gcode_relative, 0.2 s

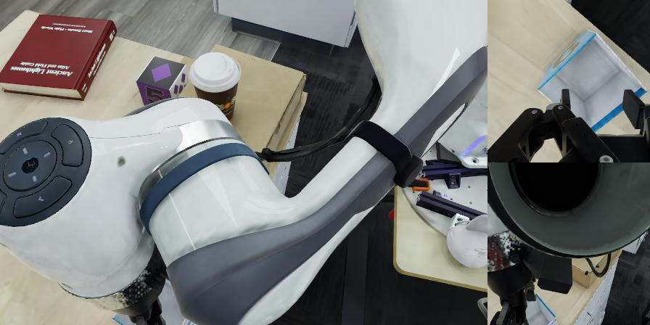R 529 529 123, 0 -1 -100, -46 89 -1, 56. Camera 387 614 647, 11 -53 -84, -98 -21 0

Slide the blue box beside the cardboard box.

G91 G1 X0.9 Y0.4 Z-10.9 A0.0 B0.0 C0.0 S55.8
